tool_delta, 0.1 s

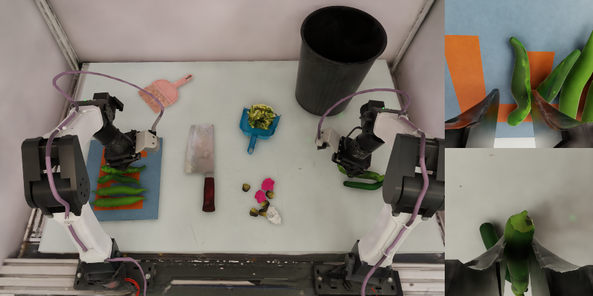R 357 939 475, -25 97 4, 31 5 95, 21. L -303 917 497, 30 96 1, 6 -1 -100, 33. Camera 968, -2 86 51, 100 2 0

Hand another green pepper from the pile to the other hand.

R507505476495500499489 L505506487499500500501
